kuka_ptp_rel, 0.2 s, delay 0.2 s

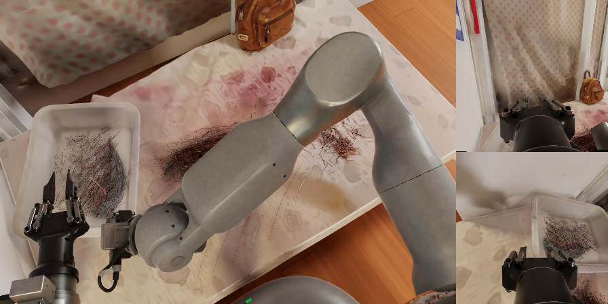R joints -138 -84 94 104 117 -29 43, 454 187 112, 47 38 -79, 85 -44 29, 41. L joints 38 -4 9 -137 -80 1 -32, 511 189 317, 93 -31 -18, -32 -95 0, 24. Camera 140 66 934, 38 -22 -90, -50 -87 0

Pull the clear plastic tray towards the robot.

R: PTP_REL {A1 0.34, A2 -0.01, A3 -0.38, A4 0.15, A5 0.10, A6 0.15, A7 -0.35}
R: GRIP(41.6)
L: GRIP(24.0)
